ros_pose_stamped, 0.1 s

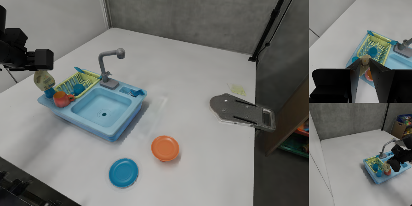R 488 207 257, 59 29 -75, 45 -90 0, 15. Camera 206 -359 576, 65 28 -71, 40 -91 1
pose: {position: {x: 0.4880, y: 0.2071, z: 0.2570}, orientation: {x: -0.910, y: -0.215, z: -0.345, w: 0.079}}
gripper: {position: 0.0149}

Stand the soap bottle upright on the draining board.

pose: {position: {x: 0.4879, y: 0.2070, z: 0.2517}, orientation: {x: -0.910, y: -0.213, z: -0.345, w: 0.080}}
gripper: {position: 0.0091}
